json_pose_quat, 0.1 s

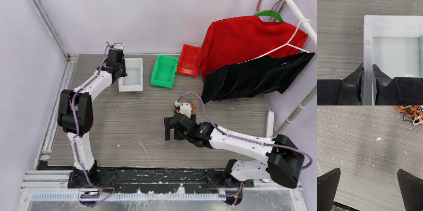R 196 -71 90, 60 28 -75, 21 -96 -18, 89. L 525 204 121, 77 4 -63, 4 -100 -2, 10. Camera -165 2 961, 50 0 -87, 0 -100 -1
{"right": {"position": [0.196, -0.071, 0.090], "rotation": [0.123, -0.933, -0.070, -0.330], "gripper": 0.089}, "left": {"position": [0.525, 0.204, 0.121], "rotation": [0.017, -0.903, -0.015, -0.429], "gripper": 0.010}}

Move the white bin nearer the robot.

{"right": {"position": [0.196, -0.071, 0.089]}, "left": {"position": [0.489, 0.195, 0.145], "rotation": [0.011, -0.895, -0.015, -0.445], "gripper": 0.000}}
